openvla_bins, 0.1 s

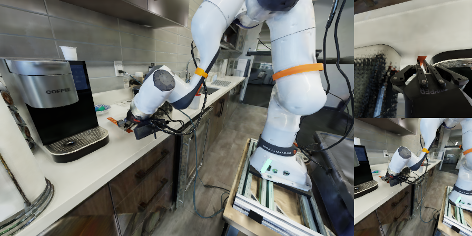R -229 44 617, -56 45 70, -67 25 -70, 17. Camera 354, 5 -91 -40

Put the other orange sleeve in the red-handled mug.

128 128 128 128 128 128 0
